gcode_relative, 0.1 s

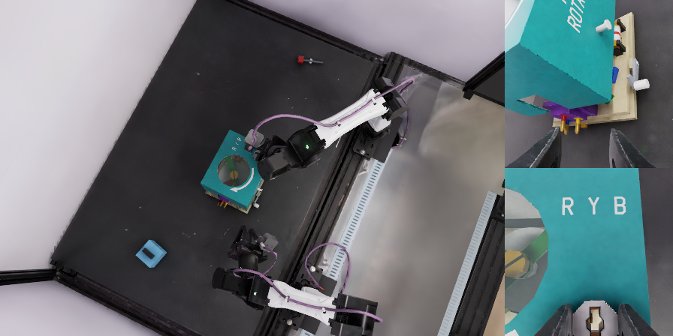R 304 -16 183, 59 -2 -80, -2 -100 0, 25. L 238 203 131, 41 -80 -43, -78 -7 -62, 27. Camera 192 275 1369, 9 -20 -98, -90 -43 0

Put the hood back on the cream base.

T1 G91 G1 X0.2 Y-0.2 Z-2.2 A0.0 B0.0 C0.0 S0.0
T2 G91 G1 X0.0 Y0.0 Z0.0 A0.0 B0.0 C0.0 S26.3
